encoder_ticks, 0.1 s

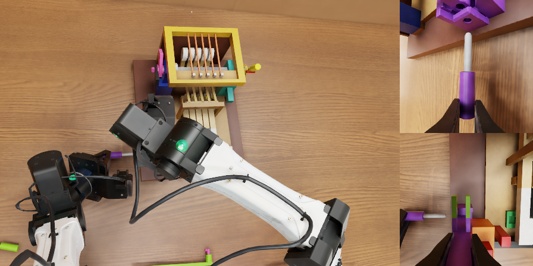R joints 54 130 123 -72 14 50, 322 124 137, 31 2 -95, 5 -100 -1, 18. L joints 15 87 22 14 37 101, 314 224 46, 64 -47 -62, -71 -4 -70, 13. Camera 140 206 860, 27 -23 -93, -6 -97 23
2666,3530,3443,1229,2204,2617,18,2222,3042,2302,2204,2471,3194,13

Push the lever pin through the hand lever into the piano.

2667,3533,3437,1236,2204,2618,0,2221,3042,2302,2204,2471,3194,0
